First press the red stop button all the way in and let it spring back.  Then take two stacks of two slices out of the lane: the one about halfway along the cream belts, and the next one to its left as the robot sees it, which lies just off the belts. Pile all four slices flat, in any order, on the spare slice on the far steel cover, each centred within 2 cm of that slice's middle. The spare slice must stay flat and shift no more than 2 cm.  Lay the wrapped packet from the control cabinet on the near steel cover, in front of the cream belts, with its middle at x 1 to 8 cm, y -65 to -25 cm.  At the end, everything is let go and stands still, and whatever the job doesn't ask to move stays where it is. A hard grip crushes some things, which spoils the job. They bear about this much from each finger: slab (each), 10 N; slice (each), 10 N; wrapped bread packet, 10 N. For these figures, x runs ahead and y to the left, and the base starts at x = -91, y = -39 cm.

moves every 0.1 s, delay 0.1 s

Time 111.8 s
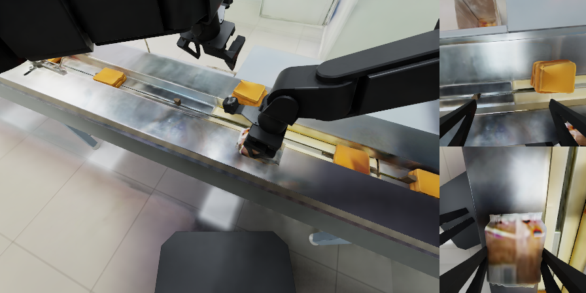C559 R523597308489599503542502591066e599516305 L498574358516594529588500452099e423517310

R496507501
R496508500
R496508502
R496508502
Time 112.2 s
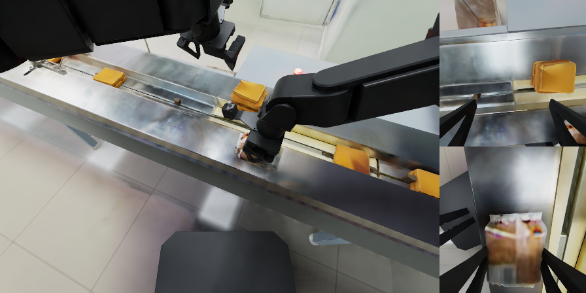C559 R523600307488599503541503591066e598518306 L498573358516594529588500452099e423517310

R497508504e497511502
R497505505e497509501
R496503506
R496498509
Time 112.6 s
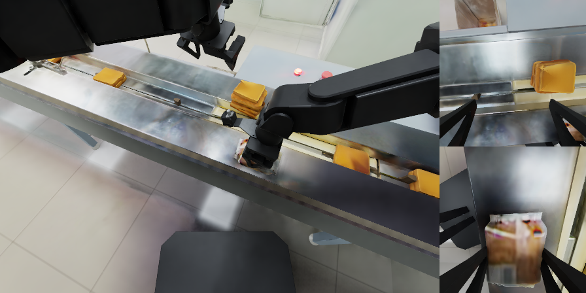C559 R523604305489599502541503591066e598522306 L498573358516594529588500452099e423517310

R497498509
R497498509
R497497508
R497498506
R497499503
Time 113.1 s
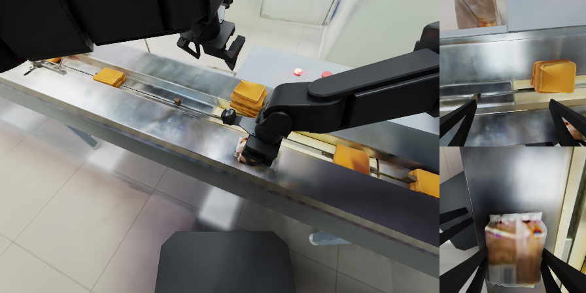C559 R523604306488599503541502591066e598522306 L498573358516594529588500452099e423517310

R498499502
hold
hold
hold
R500499501501500500529
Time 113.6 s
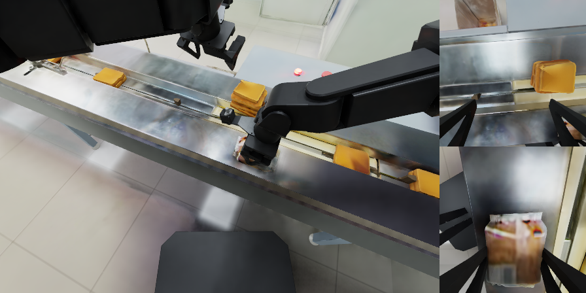C559 R522604307488599503541502591066e597522306 L498573358516594529588500452099e423517310

R500499501500500500529
R500500499500500500518
hold
hold
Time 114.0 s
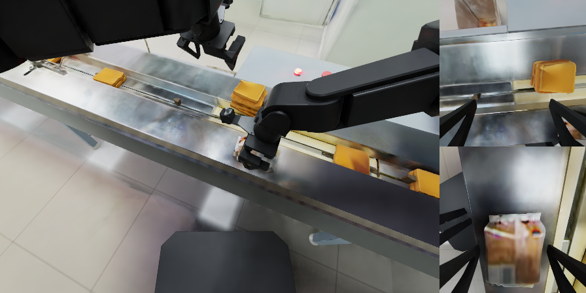C559 R522603307488599504541501591094e597521306 L498573358516594529588500452099e423517310

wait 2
R500485498
R500470499
R498459500
R499459498
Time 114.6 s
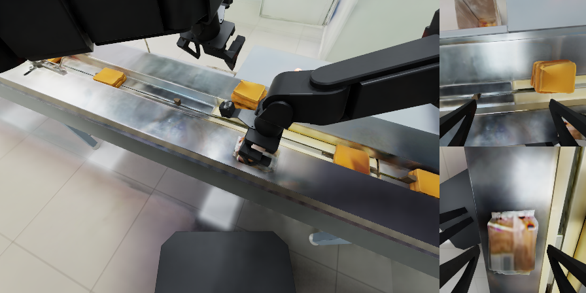C559 R522596308489599504541500591094e597517306 L498574358516594530588500452099e423517310

R502476497
R503491498e509500495
R505500497e507505497
R504502497
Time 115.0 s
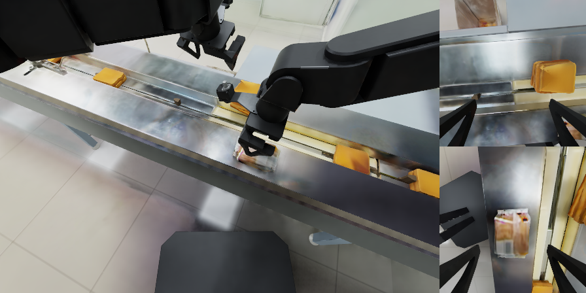C559 R521588308489599505540500592094e599512305 L498574358516594530588500452099e423517310

R504501498
R504501498
R503501498
hold
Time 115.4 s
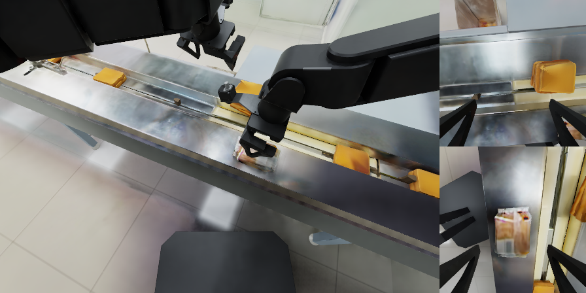C559 R522588308489599505540500591094e599513305 L498574358516594530588500452099e423517310

hold
hold
hold
hold
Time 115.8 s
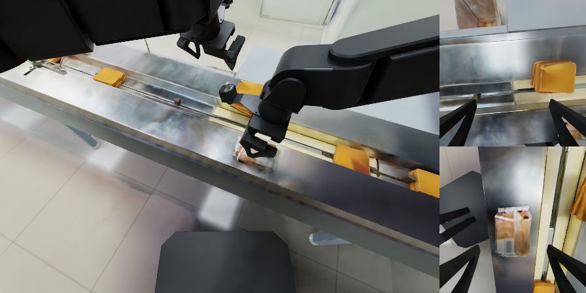C559 R522588308489599505541500591094e600513304 L498574358516594530588500452099e423517310

hold
hold
hold
hold
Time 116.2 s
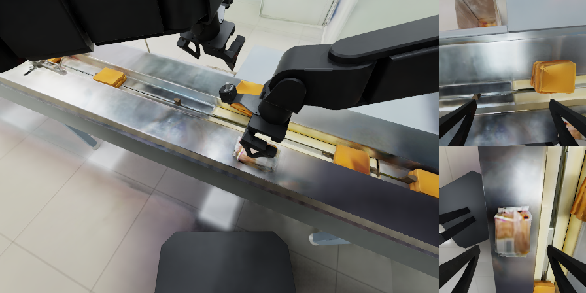C559 R522588308489599505541500591094e600513304 L498574358516594530588500452099e423517310

hold
hold
hold
hold
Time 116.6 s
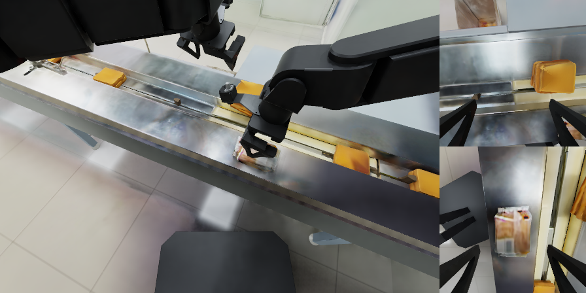C559 R522588308489599505541500591094e600513304 L498574358516594530588500452099e423517310

hold
hold
hold
hold
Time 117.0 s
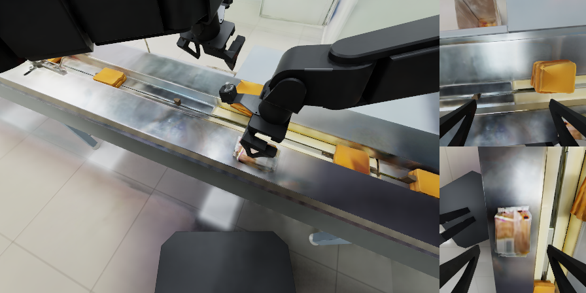C559 R522588308489599505541500591094e600513304 L498574358516594530588500452099e423517310

done
